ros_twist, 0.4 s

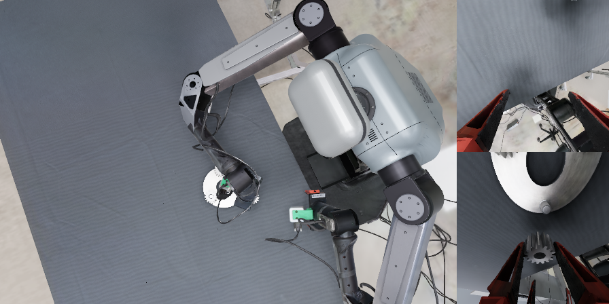R 293 47 73, -14 14 -98, -73 -68 1, 42. L 146 148 75, 7 -35 -93, -34 -89 31, 90. Camera 449 189 1406, -11 -22 -97, -91 42 1

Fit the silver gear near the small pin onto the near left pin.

right_twist: {linear: {x: 0.019, y: -0.031, z: 0.000}, angular: {x: 0.00, y: 0.00, z: 0.00}}
right_gripper: {position: 0.000}
left_twist: {linear: {x: 0.000, y: 0.000, z: 0.000}, angular: {x: 0.00, y: 0.00, z: 0.00}}
left_gripper: {position: 0.090}
